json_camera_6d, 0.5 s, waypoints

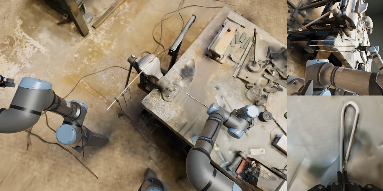R 572 166 1299, 0 27 96, -58 78 -21, 6. L -658 -62 971, 87 13 48, 50 -17 -85, 88. Camera 1311, 0 -26 -96
{"right": {"position": [0.572, 0.166, 1.299], "rotation": [0.812, 0.561, -0.158, -0.583, 0.783, -0.215], "gripper": 0.006}, "left": {"position": [-0.658, -0.062, 0.971], "rotation": [0.026, -0.976, 0.216, 0.500, -0.174, -0.848], "gripper": 0.088}}

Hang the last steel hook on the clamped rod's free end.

{"right": {"position": [0.572, 0.157, 1.270], "rotation": [0.812, 0.562, -0.158, -0.583, 0.784, -0.212], "gripper": 0.000}, "left": {"position": [-0.658, -0.062, 0.971], "rotation": [0.026, -0.976, 0.216, 0.499, -0.174, -0.849], "gripper": 0.088}}
